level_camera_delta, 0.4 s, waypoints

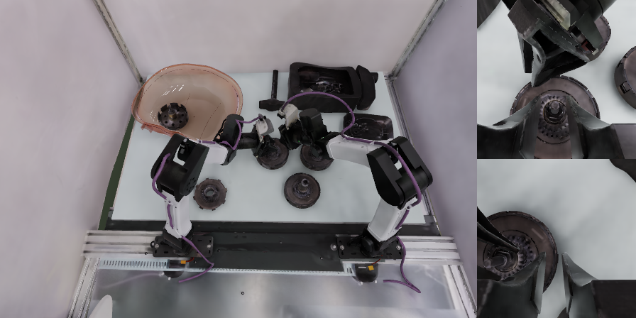R 119 884 546, -56 59 58, 72 0 69, 20. L 80 867 509, 94 29 20, 22 -2 -98, 30. Camera 950, -5 88 46, 100 6 0

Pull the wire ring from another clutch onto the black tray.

R500500500500500500501 L500500500500500500493
